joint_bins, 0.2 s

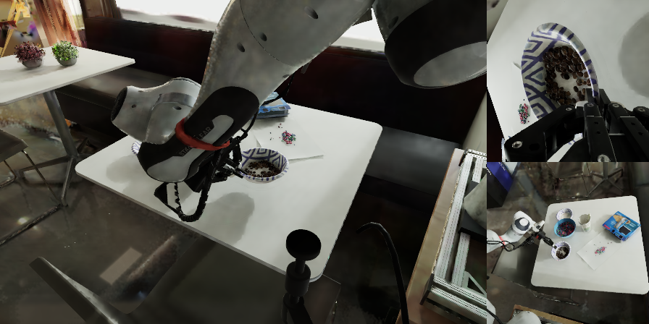R joints 60 68 -44 -85 13 105 43, 527 137 62, -30 -65 -70, 29 64 -71, 8. Camera 147 624 525, 49 -65 -57, -80 -60 0

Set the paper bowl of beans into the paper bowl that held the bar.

129 126 127 128 124 130 123 23
